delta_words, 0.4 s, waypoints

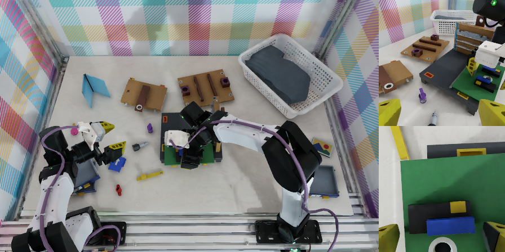R -30 903 413, -45 89 -1, 0 1 100, 73. L -233 779 417, 78 21 59, 61 -1 -80, 69. Camera 967, -1 87 50, 100 1 0

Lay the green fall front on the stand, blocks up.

R left 5 up 33 away 1 tipaway 1 ccw 1 tipleft 3 open 1 L open 1
